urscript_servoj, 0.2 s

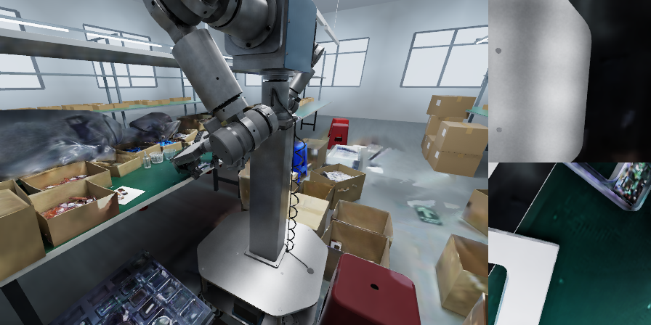R joints 119 -104 -37 16 -68 -59 -27, 360 -18 20, 6 0 -100, -97 25 -6, 66, tips -106 -37 152, -142 -110 148, -114 -125 150, -52 -80 41, -35 -101 42. L joints -61 -100 -60 75 -54 32 -132, 270 89 39, -32 -35 -88, 67 57 -47, 77, tips -107 42 150, -138 121 147, -115 140 149, -46 83 40, -29 104 39. Camera -275 735 401, 45 -81 -37, -88 -48 0
servoj([2.0767, -1.8218, -0.6523, 0.2781, -1.1825, -1.0354, -0.4669]) # right
rq_move(152) # right
set_thumb([-0.106, -0.037, 0.152]) # right
set_index([-0.142, -0.110, 0.148]) # right
set_middle([-0.114, -0.125, 0.150]) # right
set_ring([-0.052, -0.080, 0.041]) # right
set_little([-0.035, -0.101, 0.042]) # right
servoj([-1.0565, -1.7447, -1.0511, 1.3066, -0.9371, 0.5629, -2.3017]) # left
rq_move(139) # left
set_thumb([-0.107, 0.042, 0.150]) # left
set_index([-0.138, 0.121, 0.147]) # left
set_middle([-0.115, 0.140, 0.149]) # left
set_ring([-0.046, 0.083, 0.040]) # left
set_little([-0.029, 0.104, 0.039]) # left

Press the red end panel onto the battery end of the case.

servoj([2.0858, -1.7872, -0.6316, 0.3303, -1.1971, -1.0539, -0.4842]) # right
rq_move(158) # right
set_thumb([-0.105, -0.037, 0.152]) # right
set_index([-0.142, -0.110, 0.149]) # right
servoj([-1.0692, -1.7494, -1.0481, 1.2891, -0.9310, 0.5697, -2.3156]) # left
rq_move(141) # left
set_middle([-0.114, 0.140, 0.149]) # left
set_ring([-0.047, 0.083, 0.040]) # left
